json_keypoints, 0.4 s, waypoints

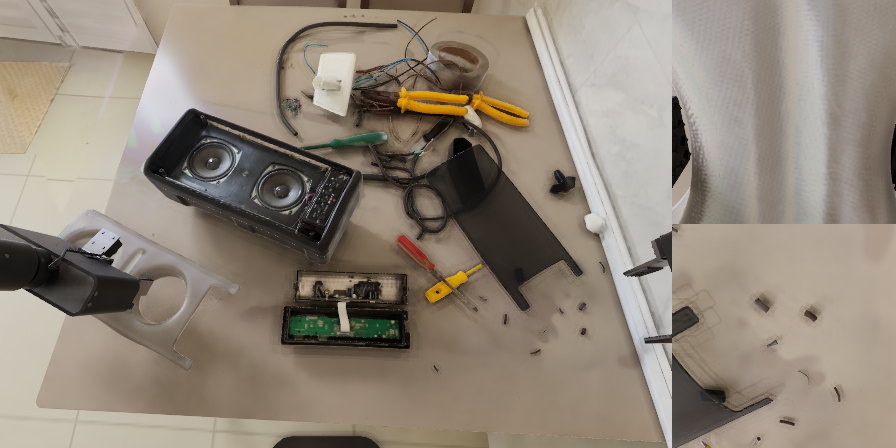R 489 -433 115, 2 2 -100, -100 0 -2, 80. L 536 272 87, 22 -10 -97, -44 -90 0, 61. Camera 391 -25 588, 41 0 -91, 0 -100 0
{"right": {"points": [486.6, -434.7, 234.9, 539.4, -432.8, 116.1, 439.5, -432.7, 113.7]}, "left": {"points": [509.9, 284.3, 203.4, 517.8, 235.8, 86.6, 553.6, 308.8, 87.0]}}

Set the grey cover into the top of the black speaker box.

{"right": {"points": [485.8, -434.8, 232.6, 538.5, -433.0, 113.8, 438.6, -433.0, 111.5]}, "left": {"points": [511.7, 281.7, 298.7, 530.1, 250.4, 182.5, 548.1, 287.0, 182.7]}}
